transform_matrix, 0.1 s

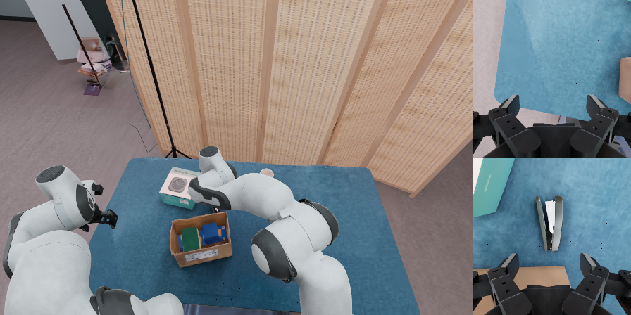R 532 125 139, -3 -2 -100, 28 -96 1, 76. L 300 507 277, 0 0 -100, 23 -97 0, 85. Camera -48 -10 1129, 65 4 -76, 8 -100 1
right matrix: 0.960 0.278 -0.034 0.532 0.277 -0.961 -0.020 0.125 -0.038 0.010 -0.999 0.139; gripper: 0.076
left matrix: 0.972 0.233 -0.002 0.300 0.233 -0.972 0.000 0.507 -0.002 -0.001 -1.000 0.277; gripper: 0.085

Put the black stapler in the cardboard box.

right matrix: 0.953 0.303 0.002 0.561 0.303 -0.953 -0.003 0.128 0.001 0.004 -1.000 0.088
left matrix: 0.972 0.233 -0.003 0.300 0.233 -0.972 0.000 0.507 -0.003 0.000 -1.000 0.277
